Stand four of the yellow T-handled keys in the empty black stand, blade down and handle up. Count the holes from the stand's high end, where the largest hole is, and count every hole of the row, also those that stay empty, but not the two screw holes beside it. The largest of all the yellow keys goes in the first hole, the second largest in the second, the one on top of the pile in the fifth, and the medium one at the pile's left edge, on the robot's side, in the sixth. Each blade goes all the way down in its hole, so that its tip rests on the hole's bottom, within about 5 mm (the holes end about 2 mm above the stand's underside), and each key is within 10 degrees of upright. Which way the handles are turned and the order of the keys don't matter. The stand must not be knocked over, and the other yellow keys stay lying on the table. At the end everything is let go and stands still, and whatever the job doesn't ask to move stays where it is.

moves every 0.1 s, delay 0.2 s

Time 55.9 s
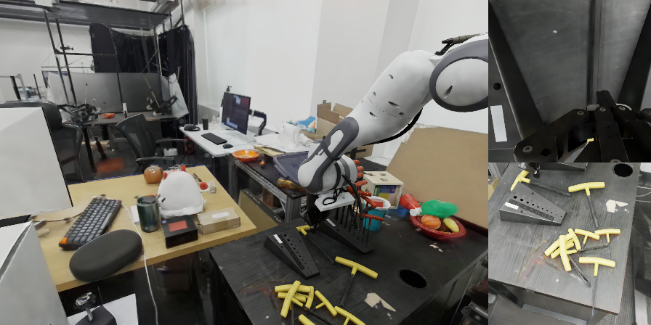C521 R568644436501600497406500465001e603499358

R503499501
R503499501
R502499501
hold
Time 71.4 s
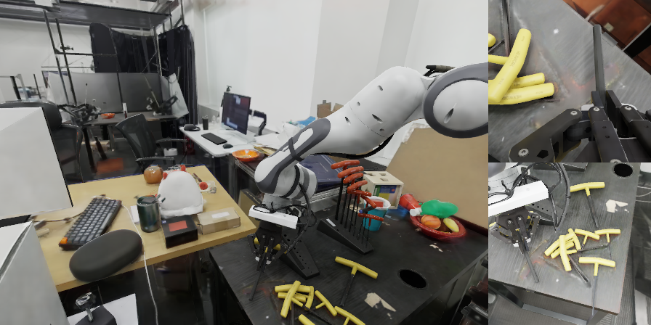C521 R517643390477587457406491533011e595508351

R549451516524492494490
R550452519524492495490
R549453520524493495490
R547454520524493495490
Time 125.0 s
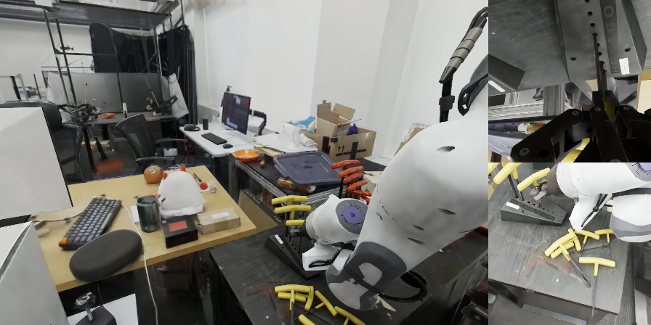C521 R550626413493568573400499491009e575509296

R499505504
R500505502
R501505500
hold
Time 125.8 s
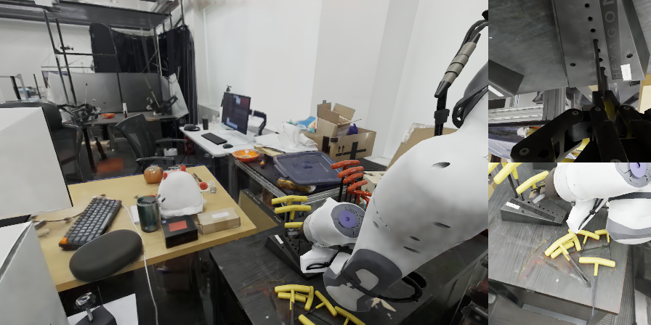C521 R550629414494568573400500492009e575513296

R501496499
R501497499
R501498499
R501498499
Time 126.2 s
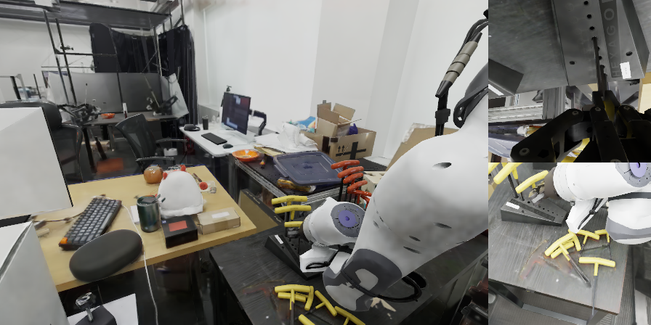C521 R550629414493568573400499492009e575512296

R502499499
R502499499
hold
hold
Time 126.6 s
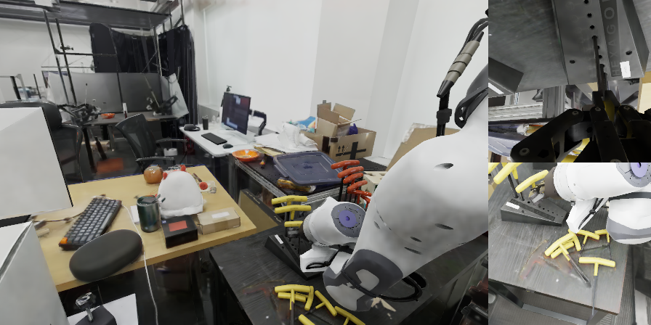C521 R550629414494567574400499492009e575513295

R501503499
R501506499
R501509499
R501512499
R501513499
R501516499
R500517499
R499517500
R499516500
R498514500
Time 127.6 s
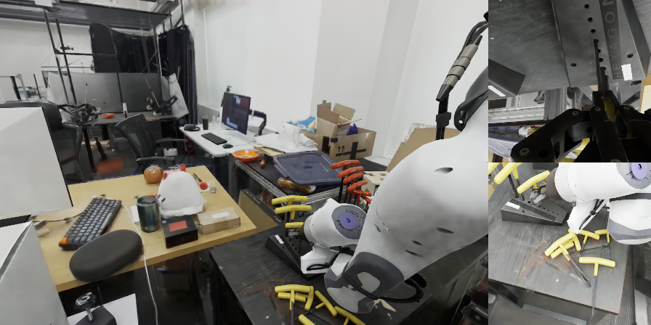C521 R551630414494567574400499492009e575513295

R498512500
R498511500
R498510500
R498510500
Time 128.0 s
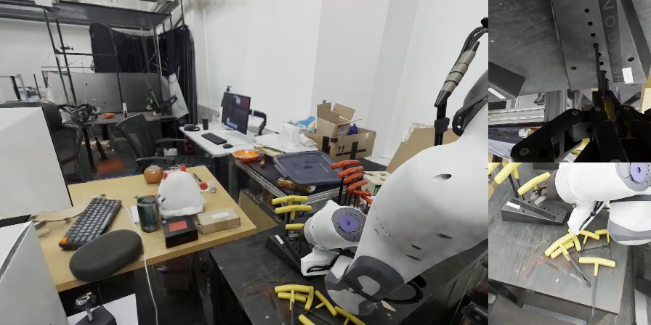C521 R551631414494567574400500492009e575515295

R498509500
R498507500
R498505500
R498502500
R498501500
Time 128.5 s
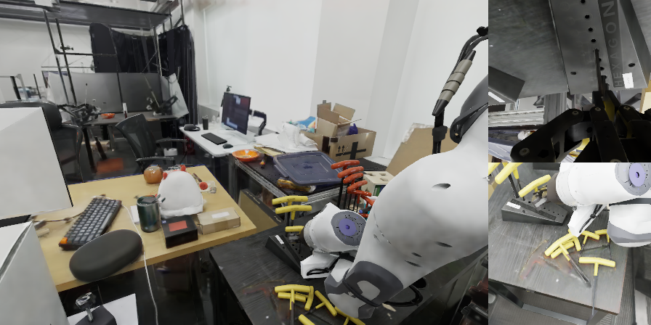C521 R551633414494567574400500492009e575517295

hold
hold
hold
hold
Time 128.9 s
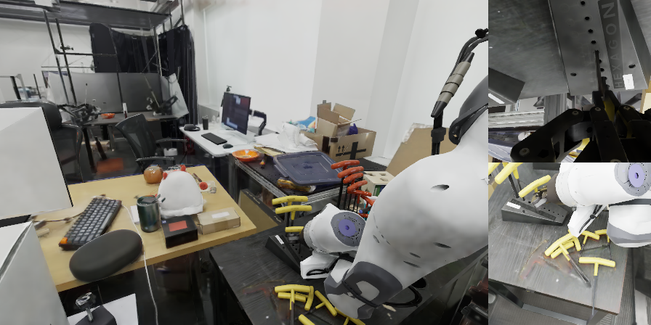C521 R551634414494567574400500492009e575517295

hold
R499500499499499500514
R499500499499499500514
R499500499499499500514
R501498500
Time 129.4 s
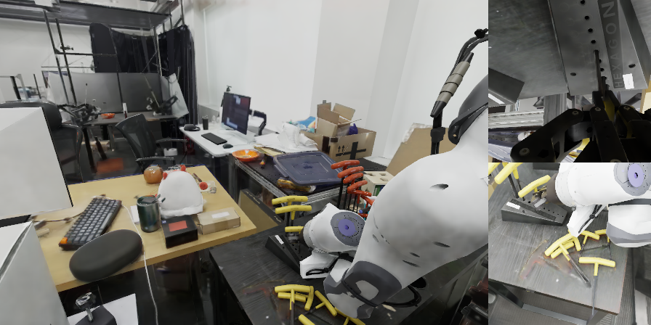C521 R550634414494568573400499492014e575517296

R502496501
R502495501
R502495501
R502495500
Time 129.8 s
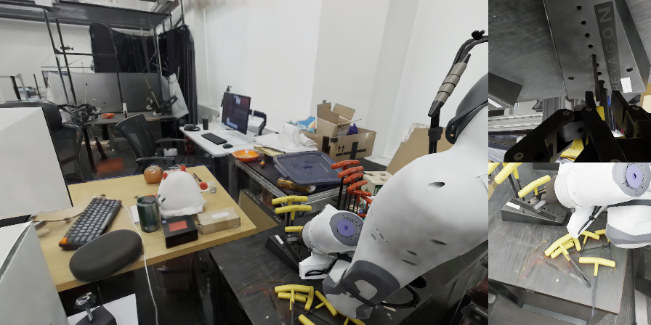C521 R550635413493568573400499492023e575517297

R503497499
R503498498
R502500498
R502496487
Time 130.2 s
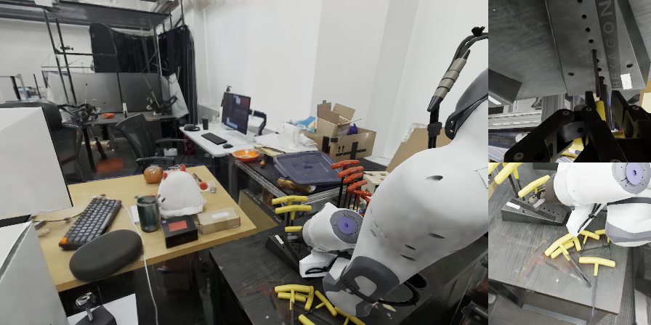C521 R550633414493568573400499491023e575516297

R502492477
R502491472494504502500
R503490470488508505500
R503491470482512508500
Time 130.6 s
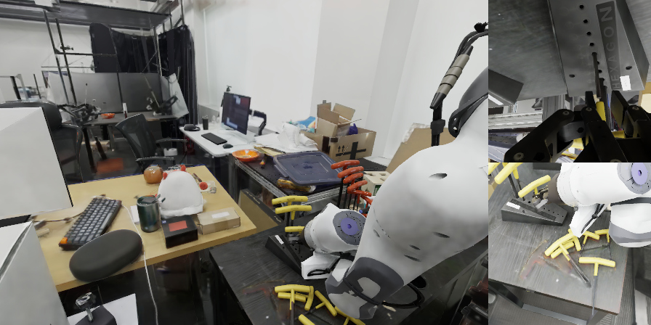C521 R550633411493569572400499491023e575513297

R504492471478514510500
R505494471475515510500
R506496469474515510500
R507499466474515509500
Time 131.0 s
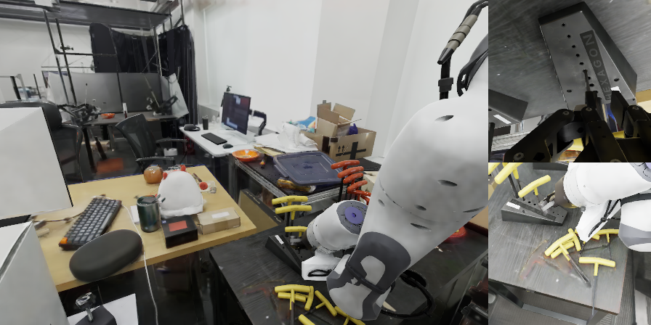C521 R550632402492577563400491499023e576501301

R508502462474514509500
R509506459474514508500
R511509457474514508500
R513511457474514507500
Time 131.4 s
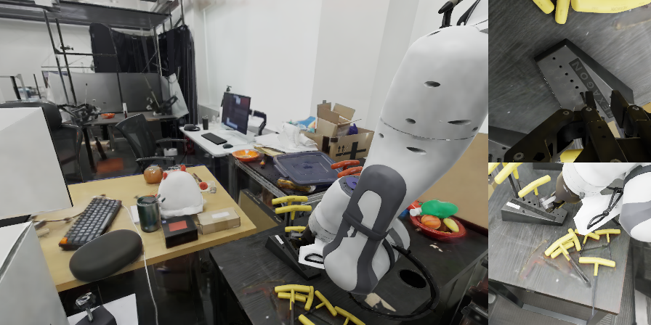C521 R549630395489587547403481513023e581486316

R514514457474514507500
R515516456473515506500
R515518455473515506500
R515520455472516506500
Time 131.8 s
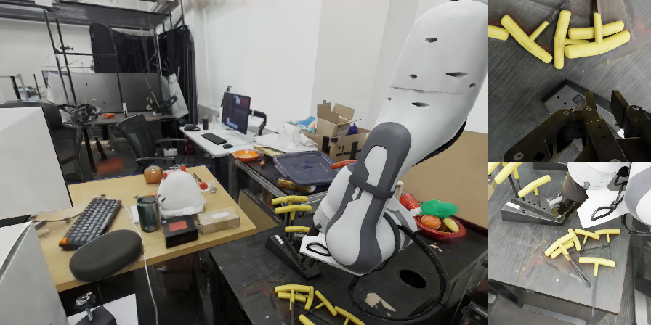C521 R548631384482594528407475527023e592476332

R515521454472516506500
R514523454471516506500
R513525454471517506500
R512528455470517505500
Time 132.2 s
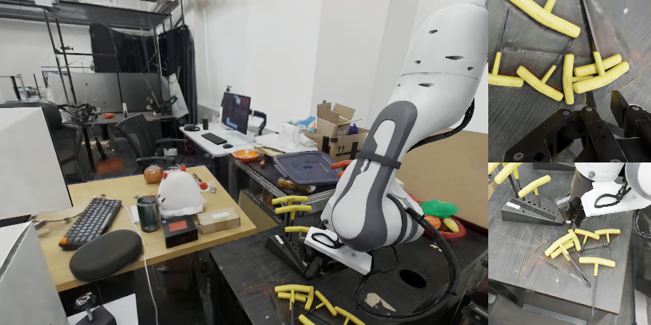C521 R548631373473596507414473543023e607474350

R510530456471516505500
R508529462476513503500
R506527464477513503500
R504526465478512502500
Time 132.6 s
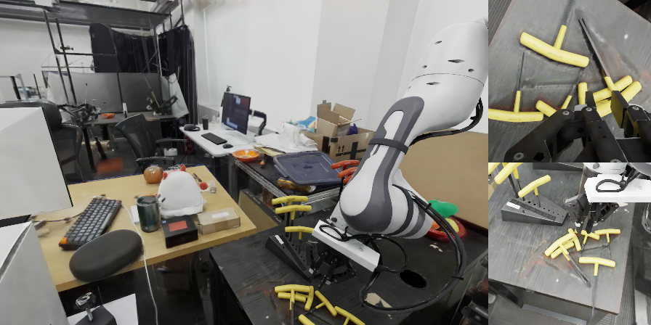C521 R550632366464593490422476558023e622478363

R503524465478511502500
R504523469481509501500
R504522470479509502500
R503522470477510503500
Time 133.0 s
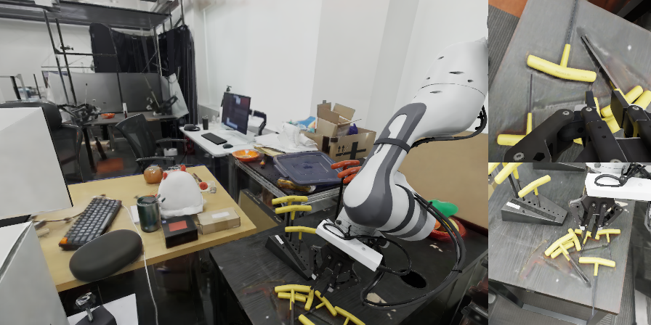C521 R550634362459589482427479565023e631484369

R502521470476510503500
R501521472474512505500
R500521474472513506500
R499520475476510505500
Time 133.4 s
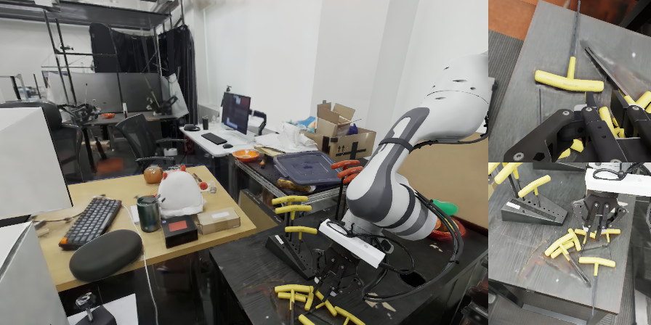C521 R551635359452584473433485573023e641490374

R498520477481507503500
R496519477486505501500
R495517476488503499500
R495516475489502498500
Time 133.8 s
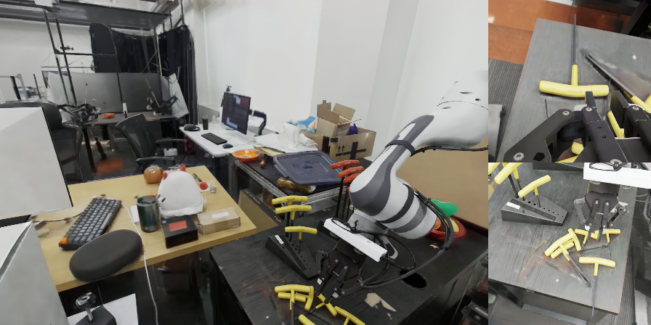C521 R552636358445576466440491579023e651497377

R497516477490502498500
R499516481491502497500
R501514488494502497500
R502510495496502497500
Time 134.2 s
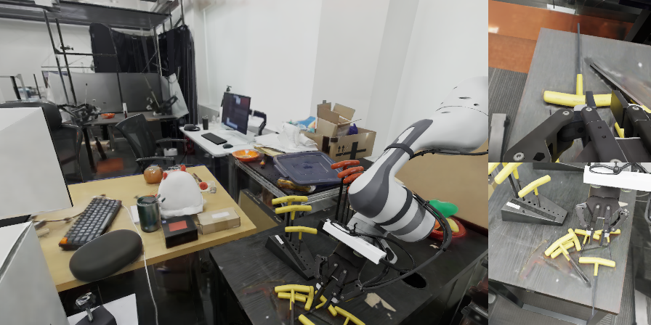C521 R550637354444574463440495580023e652500378

R502505500
R502500502
R502498502
R503497501
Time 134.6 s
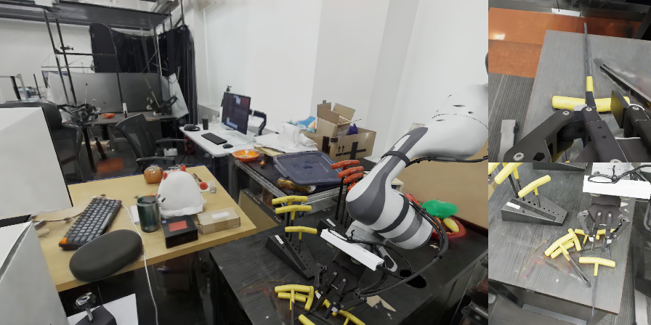C521 R550641352444573460442500581023e651503378

R503497500
R503497500
R503497500
R503497499
R502498498
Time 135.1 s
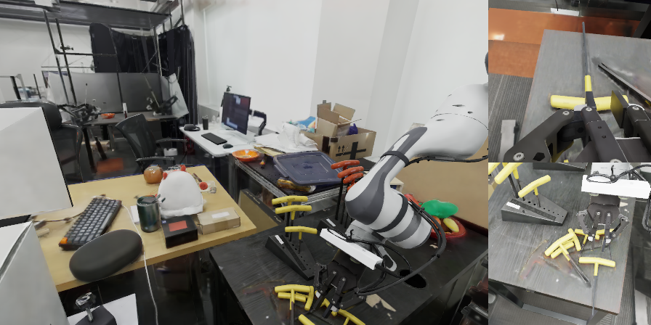C521 R550641352444573460442500582023e651503378

R502498498
R501499498
hold
hold
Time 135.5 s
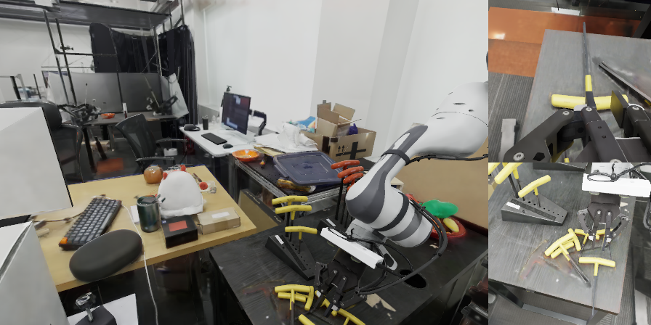C521 R551640352445573460442500581023e651502378

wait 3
R489502492
R478503483
R468506475
R460508472
R456513473
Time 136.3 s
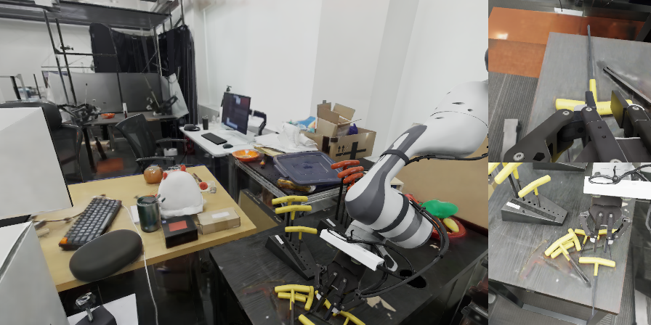C521 R549640349446573459440501580023e648502378

R456517476501503501500
R466516485501503502500
R471520491501504502500
R476521495501505502500
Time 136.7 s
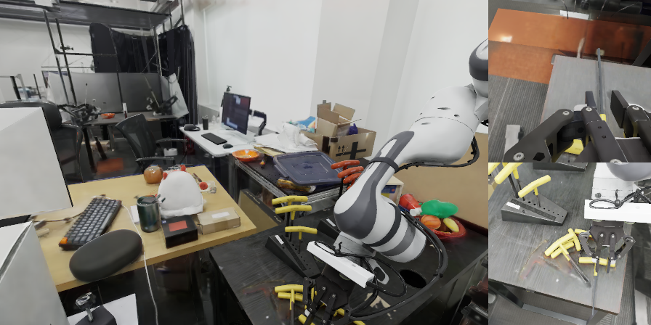C521 R540642340448574457438501578023e639505377

R478522497500505502500
R481521498500504502500
R484521499501504502500
R487520501501504501500
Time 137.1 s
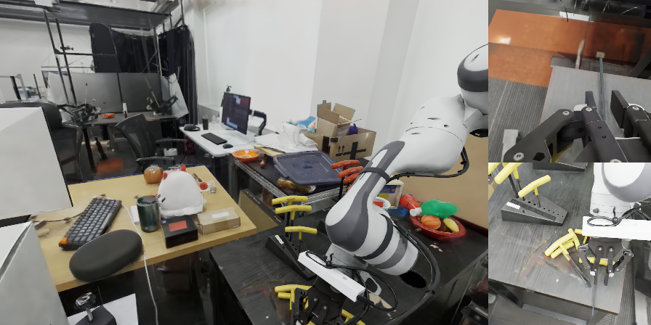C521 R535645337448574458438501578023e634510376

R490520502502503501500
R492518503502503501500
R494518503502503501500
R494518503502502501500
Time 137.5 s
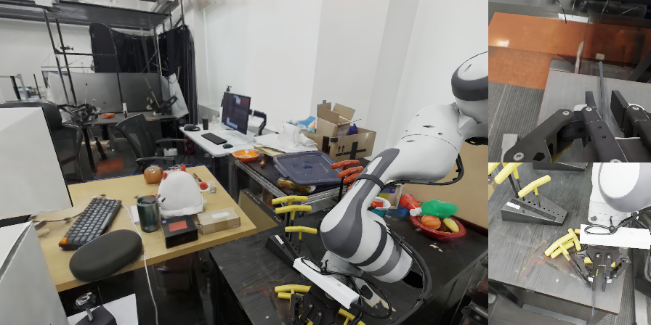C521 R532649335447573457439502579023e632515375

R495517503502502501500
R495516503502502501500
R495514502502501501500
R495513502503501502500
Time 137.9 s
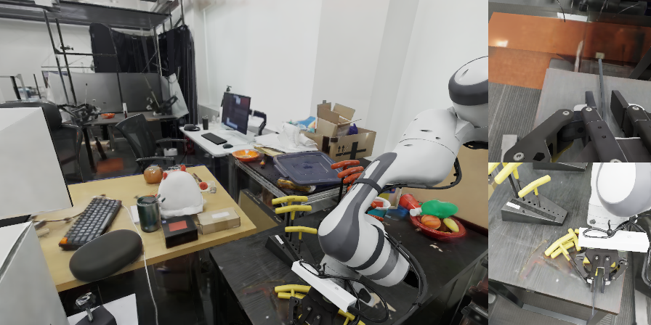C521 R532651335447573458440502580023e631517375

R496512502503501502500
R497511502503501502500
R497511503502501502500
R497510503502501501500
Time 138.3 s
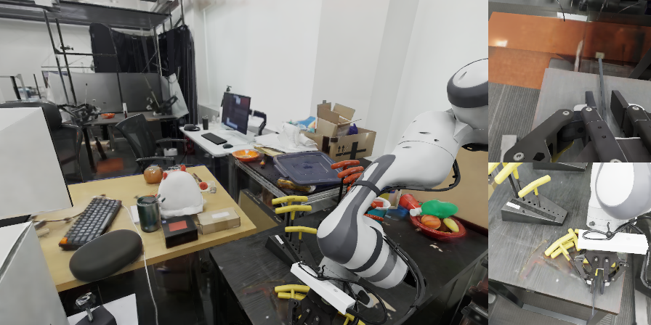C521 R531652335447573458440502580023e631518375

R497509503
R498506502
R499503501
R500500500
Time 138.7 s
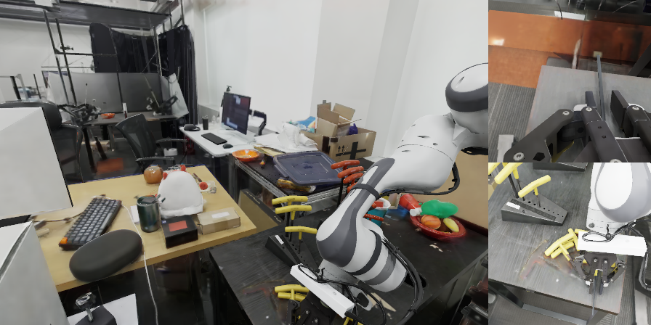C521 R531654336446574459440501580023e631520375

hold
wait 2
R500500500500500500478
R500500500500500500478
R500500499500500500482
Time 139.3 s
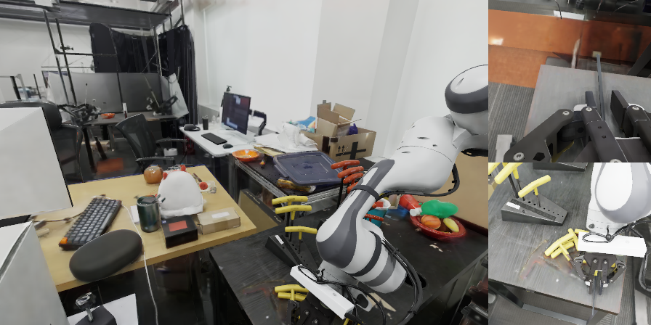C521 R530654336446574459440500580021e631521374

R500500500500500500492
hold
hold
hold
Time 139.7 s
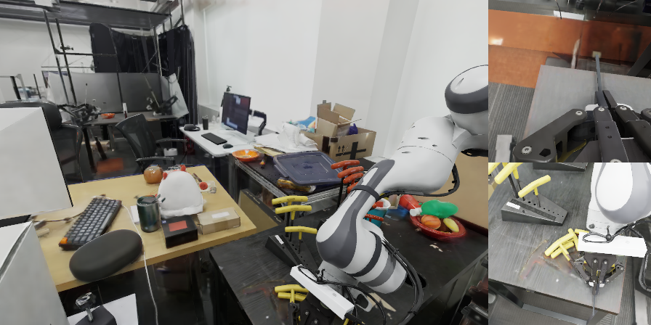C521 R530654336446574459440500580003e630520374

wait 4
R500493500
R500486500
R502477503505495496498
R504469505509489493498
R510462510514484490498
R515458515517482486498
R522456522518482484498
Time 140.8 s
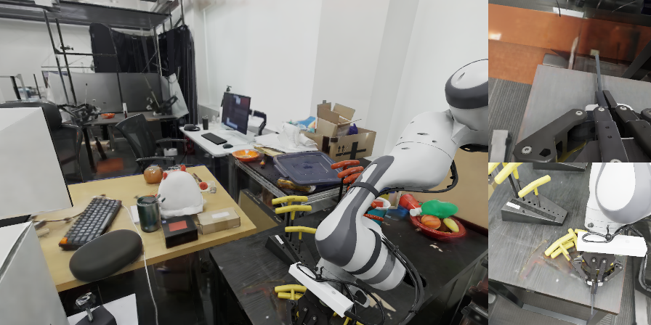C521 R530652337448576461437496577003e627515373

R527455527518483484498
R531456533517484484498
R535458536517486485498
R531466526512490488498
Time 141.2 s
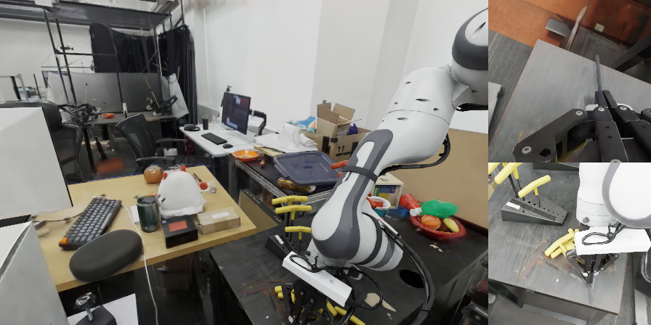C521 R532644344463588470423489563003e613495364

R532469525512491489498
R533472525512491489498
R531477520510493490498
R530475523511492490498
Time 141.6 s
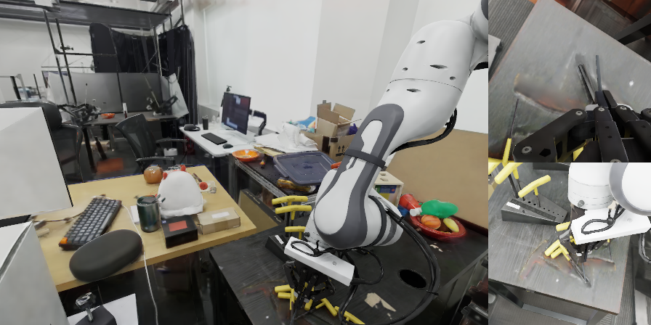C521 R538637356475595482415487550003e606479352

R530474525512492490498
R528477521510493491498
R529477523512493491498
R530477525513492491498
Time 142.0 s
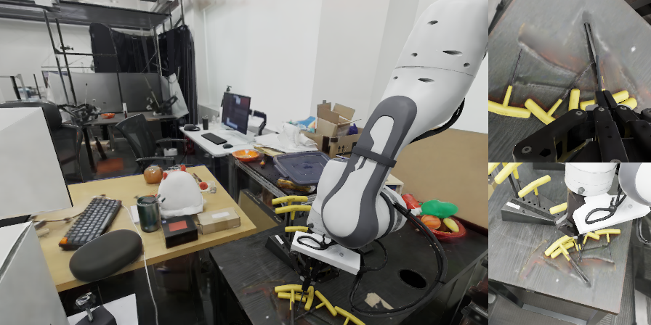C521 R544633366483598495409486540003e602472343

R527481520511494492498
R526481523513494492498
R526481527516493493498
R522484520513495495498
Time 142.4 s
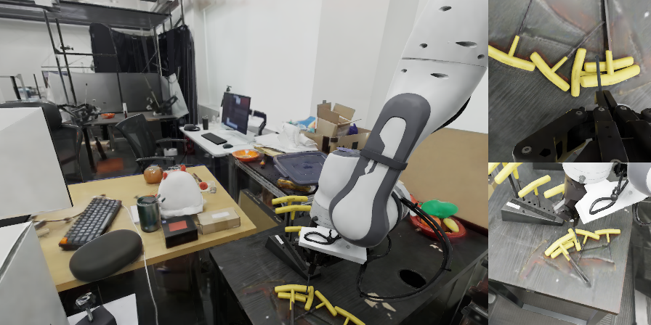C521 R549629375490599508405488529003e598469334

R523486521515495495498
R523488524517494495498
R525490529520492494498
R524493530522492494498
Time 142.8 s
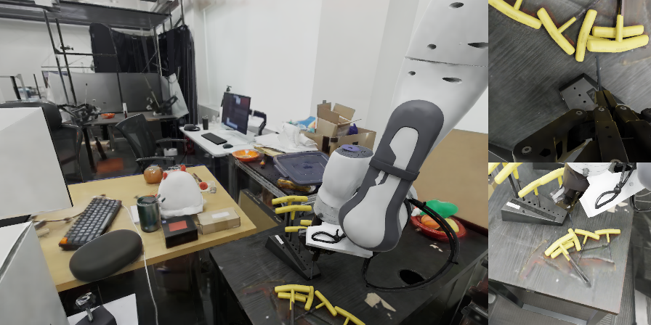C521 R554624384494597523402489519003e594468325

R521497528523491494498
R519499527524491494498
R516502525525492494498
R514503524526492495498
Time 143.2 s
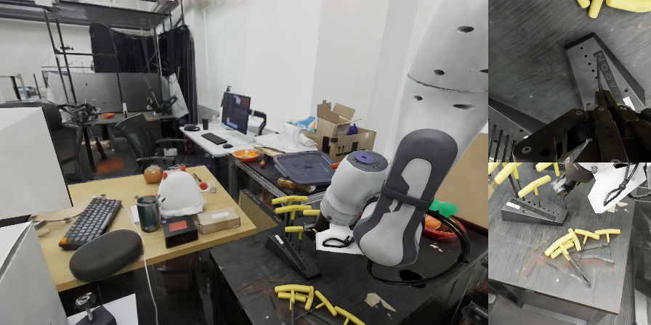C521 R558621393495590543400492506003e586474313

R510505520526492496498
R507506518527492497498
R501512518520495498498
R496515519513498499498
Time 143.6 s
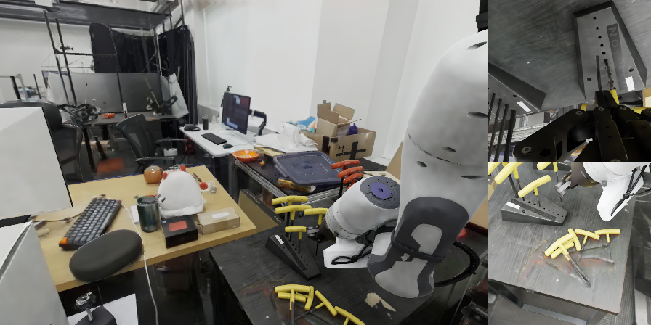C521 R560621398494578563400497494003e578489297

R494516520507500500498
R494513520503502501498
R497510519501503501498
R499509515500504501498
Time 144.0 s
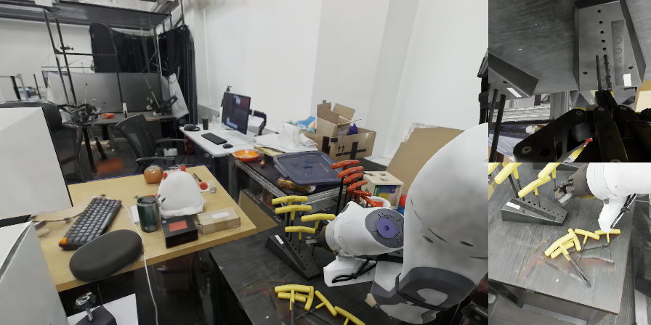C521 R558626401491569572401501487003e576505287

R503508512499505501498
R504509511499505501498
R505510510499505500498
R507509509499506500498
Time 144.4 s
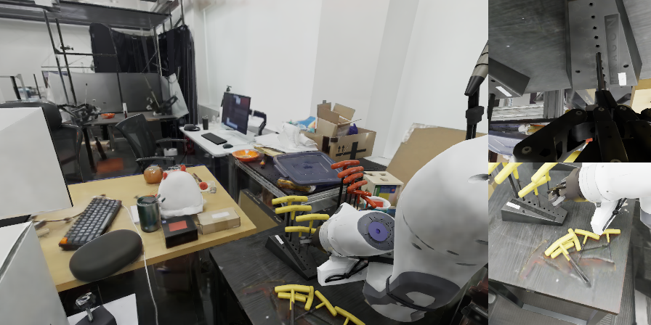C521 R555627403489567573401500486003e575510288

R508509508499506500498
R508509508498506500498
R509507507498506499498
R510506507498506499498
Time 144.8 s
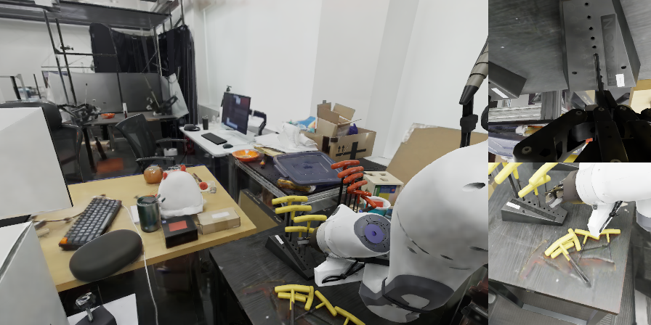C521 R553629404489567573401499485003e575511288

R511504506498506499498
R512504506498506500498
R512504506498506500498
R512504506498506500498
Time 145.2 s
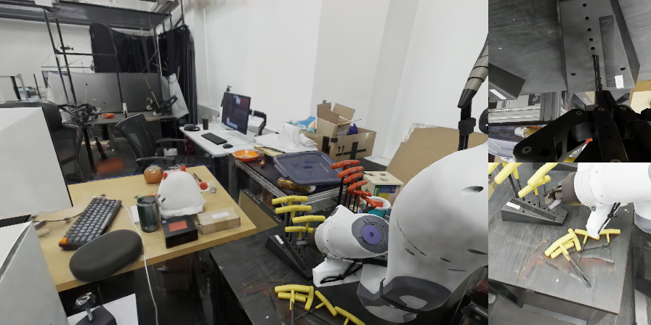C521 R553629405489567573401499485003e575512289

R510503504498505500498
R506502502499503500498
R503502499
R500501497
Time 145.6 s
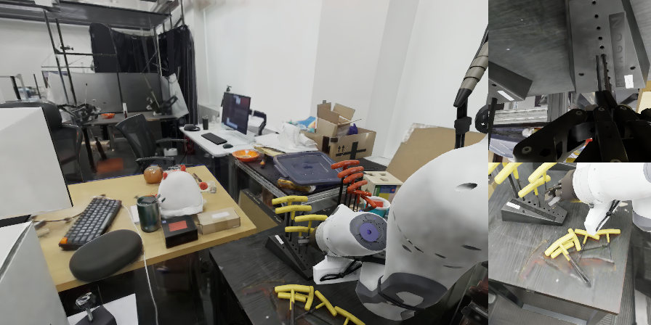C521 R555630407492567573401500489003e575512289

R499501496
R499501497
R500500497
hold
